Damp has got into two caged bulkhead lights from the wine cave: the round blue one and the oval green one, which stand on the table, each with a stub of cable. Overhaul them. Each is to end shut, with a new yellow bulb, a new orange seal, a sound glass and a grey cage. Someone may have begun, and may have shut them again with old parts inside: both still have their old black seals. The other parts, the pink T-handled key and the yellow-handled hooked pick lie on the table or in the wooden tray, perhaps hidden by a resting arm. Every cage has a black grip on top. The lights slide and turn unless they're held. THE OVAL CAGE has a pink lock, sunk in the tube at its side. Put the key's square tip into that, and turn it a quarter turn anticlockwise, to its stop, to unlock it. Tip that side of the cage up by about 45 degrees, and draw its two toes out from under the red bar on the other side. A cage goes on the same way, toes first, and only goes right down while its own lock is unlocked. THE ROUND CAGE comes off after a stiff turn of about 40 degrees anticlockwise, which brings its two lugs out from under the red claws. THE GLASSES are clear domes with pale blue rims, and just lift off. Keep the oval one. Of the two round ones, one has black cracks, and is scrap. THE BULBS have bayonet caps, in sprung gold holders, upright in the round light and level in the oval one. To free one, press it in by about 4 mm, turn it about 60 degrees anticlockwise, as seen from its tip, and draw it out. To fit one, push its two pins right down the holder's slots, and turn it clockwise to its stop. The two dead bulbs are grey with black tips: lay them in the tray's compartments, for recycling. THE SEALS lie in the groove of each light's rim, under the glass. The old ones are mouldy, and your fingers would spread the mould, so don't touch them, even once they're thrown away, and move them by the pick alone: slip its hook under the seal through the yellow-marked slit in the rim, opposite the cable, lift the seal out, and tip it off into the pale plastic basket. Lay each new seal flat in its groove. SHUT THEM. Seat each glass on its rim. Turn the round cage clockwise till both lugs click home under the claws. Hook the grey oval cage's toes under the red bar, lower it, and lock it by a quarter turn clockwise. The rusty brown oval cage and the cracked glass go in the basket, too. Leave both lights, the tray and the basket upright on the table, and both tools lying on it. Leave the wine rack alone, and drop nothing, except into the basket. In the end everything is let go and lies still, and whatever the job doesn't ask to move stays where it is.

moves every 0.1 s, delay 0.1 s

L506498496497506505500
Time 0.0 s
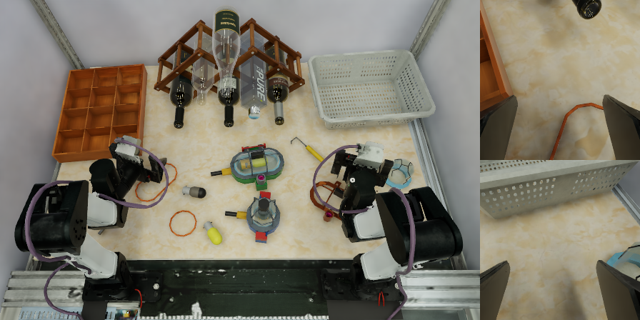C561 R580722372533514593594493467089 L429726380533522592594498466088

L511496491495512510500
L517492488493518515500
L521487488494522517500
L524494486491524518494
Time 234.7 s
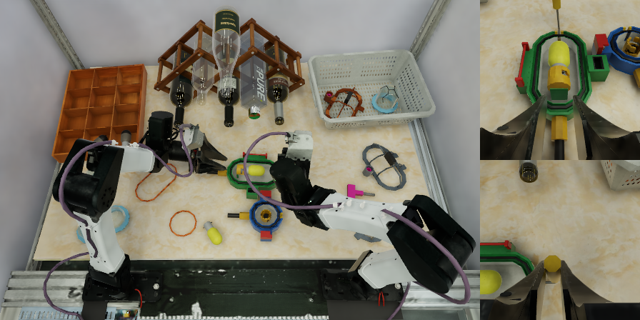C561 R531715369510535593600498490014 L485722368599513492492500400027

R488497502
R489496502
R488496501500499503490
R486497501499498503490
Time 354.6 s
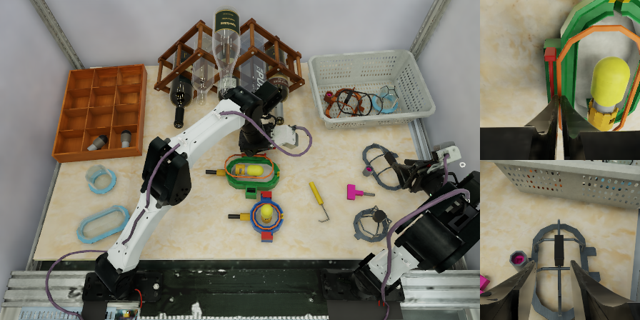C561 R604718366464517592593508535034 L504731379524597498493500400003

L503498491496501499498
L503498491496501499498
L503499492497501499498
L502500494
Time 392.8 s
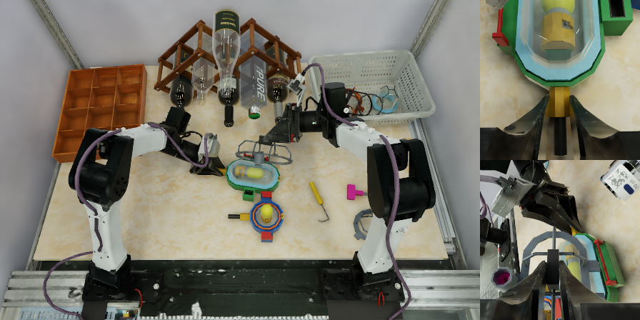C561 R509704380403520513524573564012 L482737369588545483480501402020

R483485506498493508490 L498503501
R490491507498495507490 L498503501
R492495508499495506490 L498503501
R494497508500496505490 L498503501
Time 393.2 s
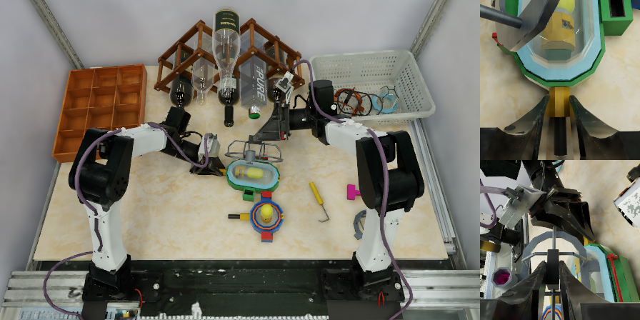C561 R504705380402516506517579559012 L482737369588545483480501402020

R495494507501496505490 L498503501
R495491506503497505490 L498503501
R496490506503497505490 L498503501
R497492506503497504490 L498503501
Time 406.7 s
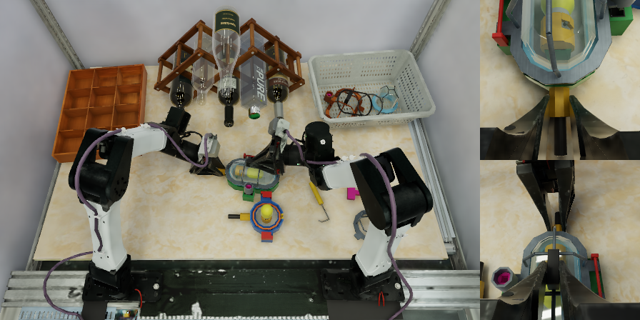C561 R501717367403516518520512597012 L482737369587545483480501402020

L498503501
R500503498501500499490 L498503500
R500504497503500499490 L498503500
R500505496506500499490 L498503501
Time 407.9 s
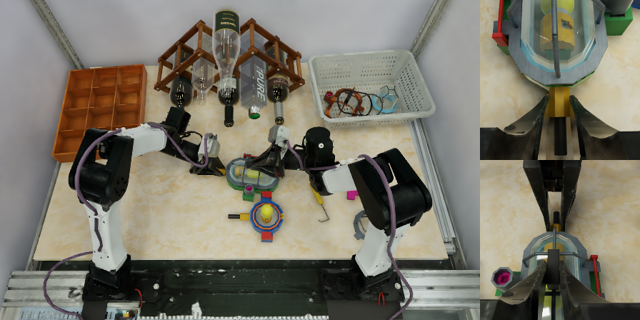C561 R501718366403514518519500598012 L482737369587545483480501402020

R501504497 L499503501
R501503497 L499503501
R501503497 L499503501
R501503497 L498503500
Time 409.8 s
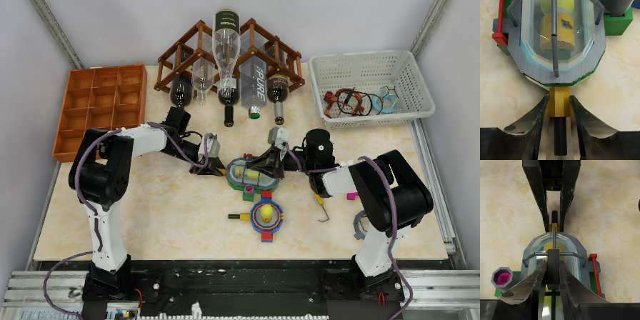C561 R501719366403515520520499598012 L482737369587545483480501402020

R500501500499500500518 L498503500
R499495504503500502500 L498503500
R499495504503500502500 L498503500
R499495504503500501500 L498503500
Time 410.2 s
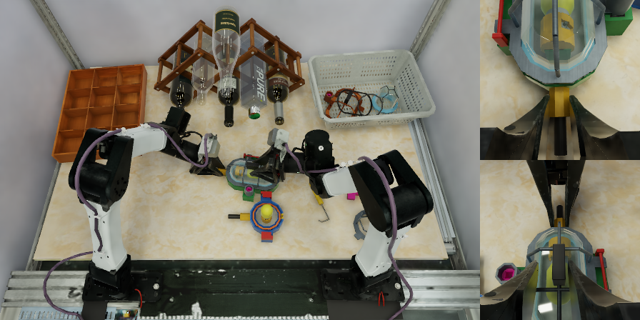C561 R502720364403517519520502598030 L482737369587545483480501402020

R499496504503501501500 L498503500
R499488504503501501500 L498503500
R499480504 L498503500
R510465501502500500500 L499503500
R520451499502500499500 L498503500
R533456498502499492505 L498502500
R541468497503498485505 L498502500
R531487492500496486500 L498503500
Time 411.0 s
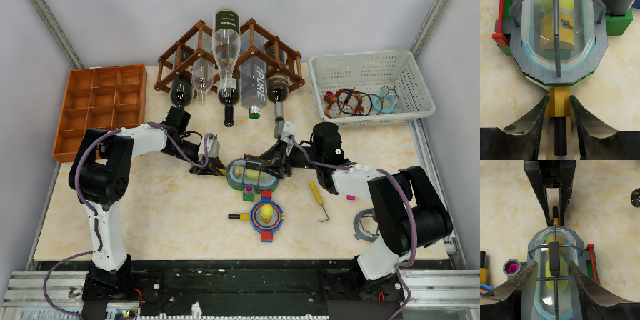C561 R508711366405521523524501597032 L482737369587545483480501402020

R531506483495495482505 L499503500
R534514479494494479500 L499502500
R542510483496495475507 L498502500
R548505487498496473500 L498503500
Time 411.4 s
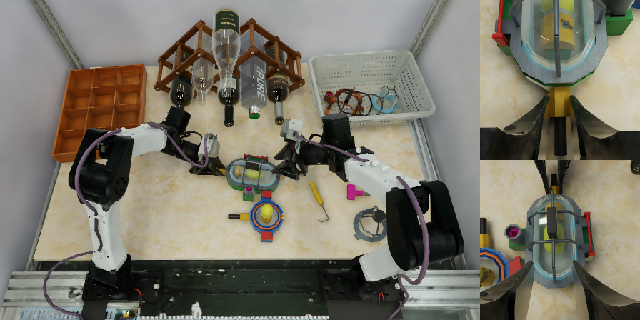C561 R518714363410540519522502598039 L482737369587545483480501402020

R549505485498496472507 L499502500
R549507482497496472505 L498503500
R550508482497496472507 L498503500
R550508484497496471500 L499502500
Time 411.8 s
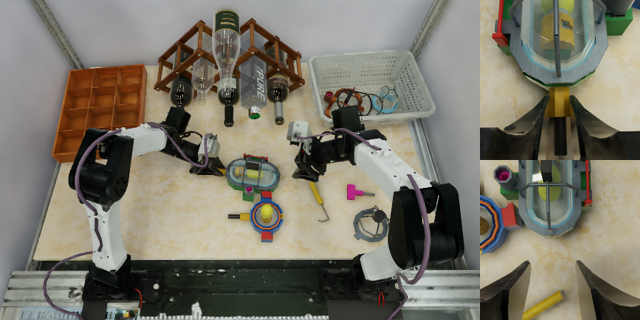C561 R532718361424563516521500598046 L482737369587545483480501402020

R551508486497497471507 L499503500
R551507488497497471505 L498503500
R552508489496497471507 L498503500
R552507490496498471500 L498502500
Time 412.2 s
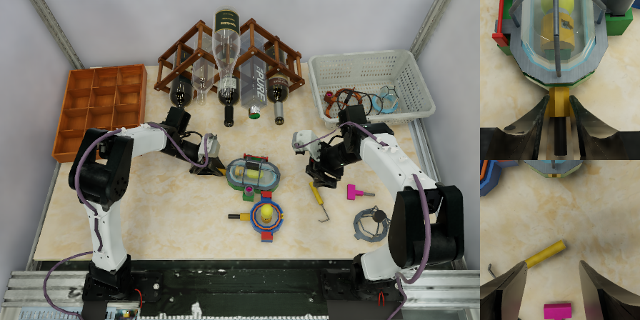C561 R546722357445583511519499598053 L482737369587545483480501402020

R552507492496498471507 L499503500
R552507492497498471505 L499503500
R539502495498498479500 L499503500
R536501496498498481505 L498503500
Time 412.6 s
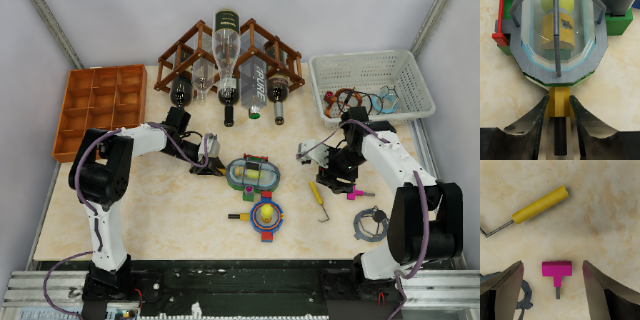C561 R560726354469595507517499598060 L482737369587545483480501402020

R533501496498499483500 L498502500
R532502495498499483500 L499503500
R524501496498499487500 L499502500
R521501495498499489500 L499502500
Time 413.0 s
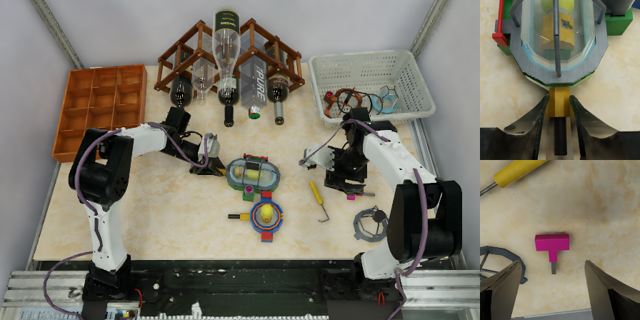C561 R569727354486599506516497599064 L482737369587545483480501402020

R518502493497499491500 L498502500
R518503493497499491500 L499503500
R516503493497500492500 L498503500
R514503493497500493500 L498503500
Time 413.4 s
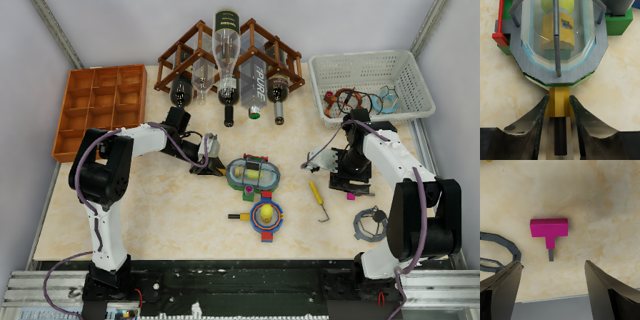C561 R574728353496600504515496599064 L482737369587545483480501402020

R513502494498500494500 L498502500
R513502494498500494500 L499503500
R512502495498499494500 L499502500
R509501497499499496500 L499502500
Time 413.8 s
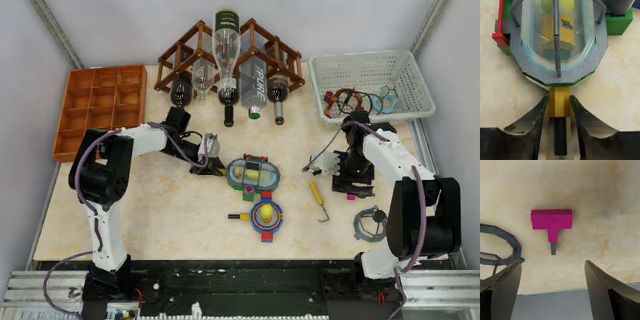C561 R577729352501600502516497599064 L482737369587545483480501402020

R506500498 L498503500
R503500498 L499502500
R502499498 L499502500
R502499498 L499502500
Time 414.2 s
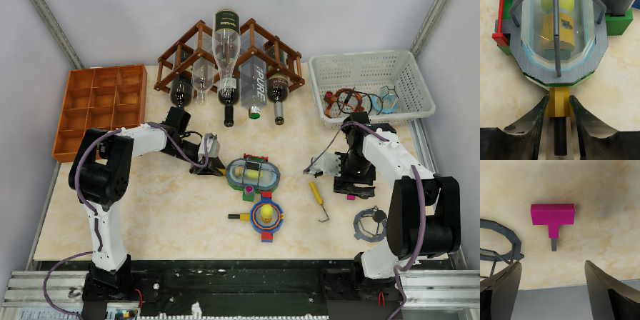C561 R578729351504600501515498599064 L482737369587545483480501402020

R501499499 L498502500
L498503500
L499503500
L499503500
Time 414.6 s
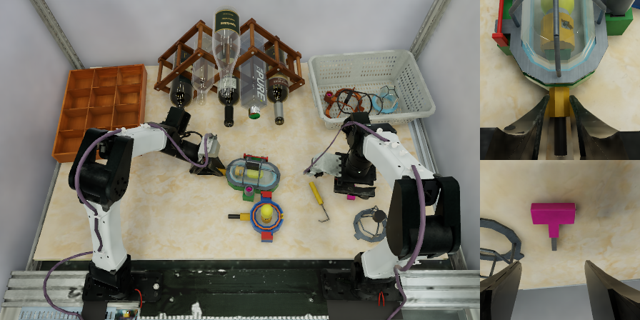C561 R579729351504600501515498599064 L482737369587545483480501402020

R496504500499500493500 L499502500
R492509501497501485500 L499502500
R489513502496501478500 L498503500
R486517502495503475500 L499502500
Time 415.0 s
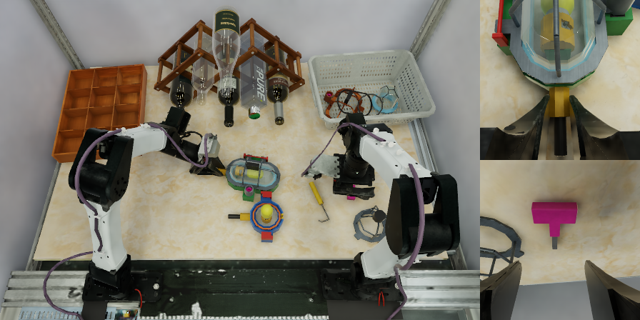C561 R578730351511599499512499599064 L482737369587545483480501402020

R492515503498505476500 L499503500
R496511505501506479500 L499503500
R499508509504506485500 L499503500
R499507510506505491500 L498502500
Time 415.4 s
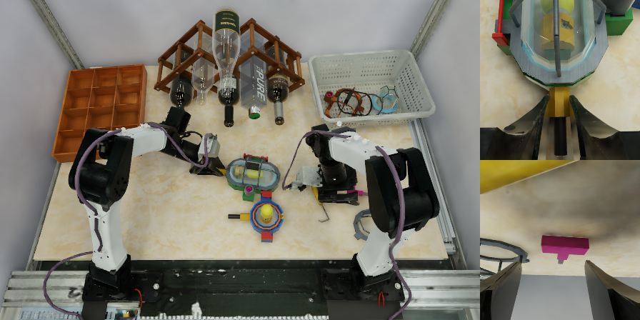C561 R574737349532594491511505599064 L482737369587545483480501402020

R499505511506504495500 L499502500
R498504510506503497500 L499503500
R498506506504502497500 L499502500
R498508504502502498500 L499503500
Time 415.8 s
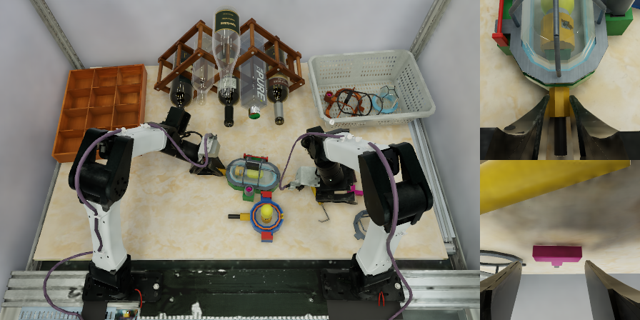C561 R574739351535593494513501599064 L482737369587545483480501402020

R498509502501502498500 L499503500
R498510500 L498502500
R499507499 L499503500
R499505499 L499503500
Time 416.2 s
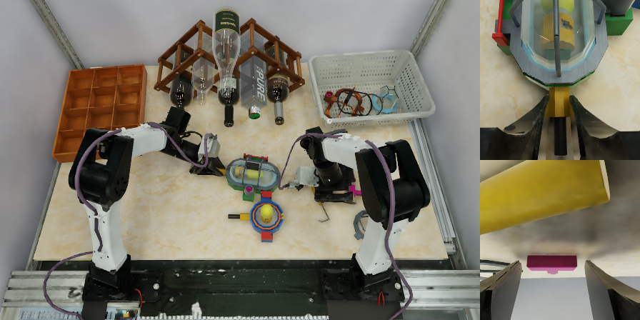C561 R574742352536593495514500599064 L482737369587545483480501402020

R498502499 L499503500
R498502499 L498502500
R498502499 L498502500
R499502499 L499502500
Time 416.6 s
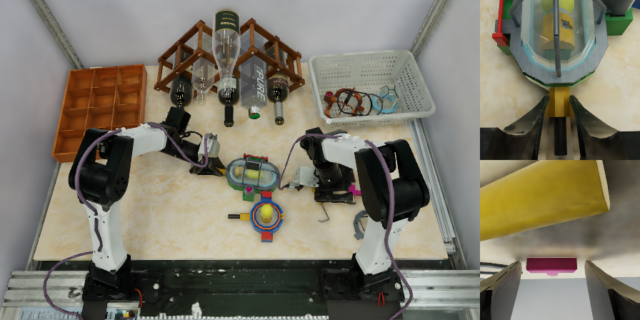C561 R574742352536593495514500599064 L482737369587545483480501402020

R499502498 L499502500
R499502498 L499502500
R499502499 L499502500
R499502499 L499503500
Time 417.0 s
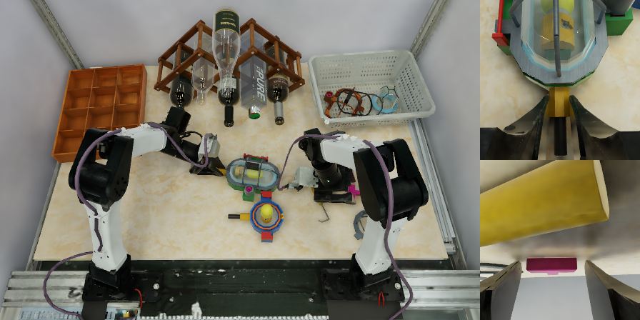C561 R574742352538592495515499599064 L482737369587545483480501402020

R498502499 L498503500
R498502499 L498502500
R498502499499500501460 L499503500
R498502499499500501460 L499502500
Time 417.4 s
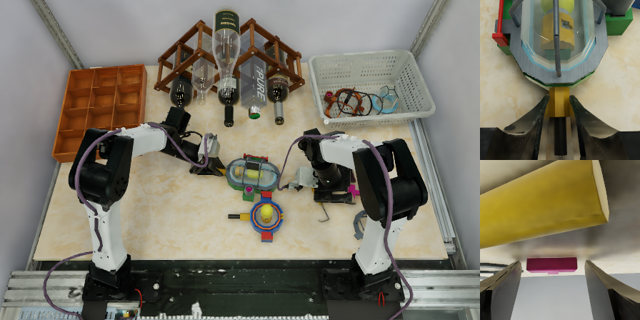C561 R574742352539592495515499599060 L482737369587545483480501402020

R498502500500500501460 L499502500
R498501501501500502460 L499503500
R498501501501500502460 L499502500
R498501501501500502460 L499502500
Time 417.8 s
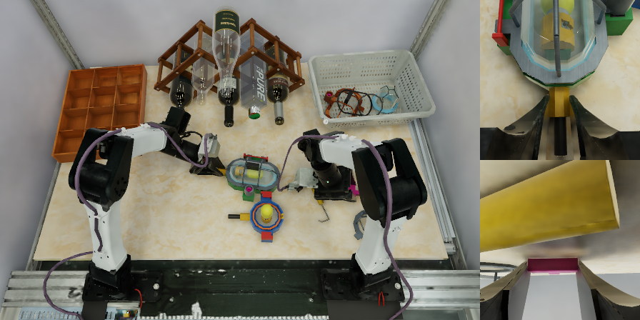C561 R575742352539592495515499599045 L482737369587545483480501402020

R498493501 L499502500
R498484501 L499502500
R496465501501500503490 L499503500
R493446501501500504490 L499503500
R481428503504500512490 L498502500
R470420501505500518490 L499502500
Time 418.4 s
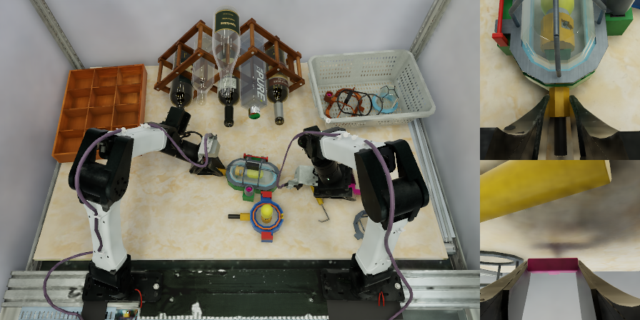C561 R573737352536593494516501599045 L482737369587545483480501402020

R462424494504499523490 L499502500
R460431488502499525490 L499502500
R459444485500499526490 L499502500
R458452485500499527490 L499502500
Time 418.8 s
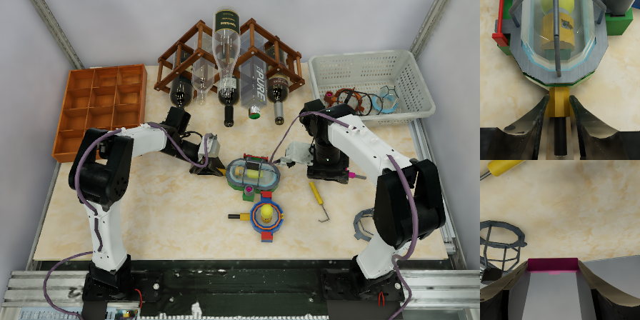C561 R562717356516599502516495599045 L482737369587545483480501402020

R456461487502499528490 L499502500
R454466488503499529490 L498502500
R453471490505500530490 L498503500
R452473494506500531490 L499503500
